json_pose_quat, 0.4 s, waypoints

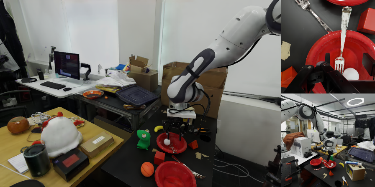R 590 45 104, -19 20 -96, 73 68 0, 60. Camera 252 594 610, 70 -61 -37, -65 -76 2
{"arm": {"position": [0.590, 0.045, 0.104], "rotation": [0.128, -0.395, -0.908, -0.056], "gripper": 0.060}}

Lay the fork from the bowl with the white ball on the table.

{"arm": {"position": [0.592, 0.045, 0.103]}}
